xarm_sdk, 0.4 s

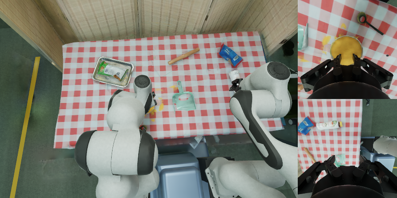R 334 -255 305, 1 0 -100, -100 1 -1, 85. L 421 166 62, 0 0 -100, -32 95 0, 40. Camera 102 161 1175, 29 -2 -96, -7 -100 0
right.set_servo_cartesian([334.5, -255.5, 304.9, -179.2, 0.3, -90.5])
right.set_gripper_position(849)
left.set_servo_cartesian([421.2, 166.2, 62.1, -179.8, 0.1, -161.4])
left.set_gripper_position(404)

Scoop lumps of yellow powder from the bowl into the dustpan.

left.set_servo_cartesian([420.6, 165.0, 50.5, -180.2, 0.2, -161.0])
left.set_gripper_position(406)
